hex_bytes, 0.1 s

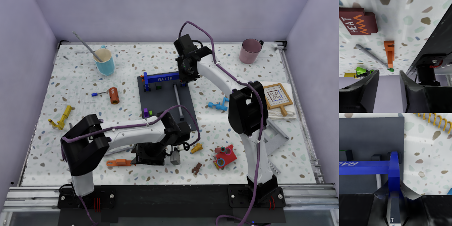R 68 864 632, -9 87 48, 99 1 16, 12. L -123 877 298, -36 93 -3, 2 -2 -100, 37. Camera 949, 0 88 48, 100 0 0

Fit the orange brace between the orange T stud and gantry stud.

800800800800800800FFF7FF80B8407F17E480A926
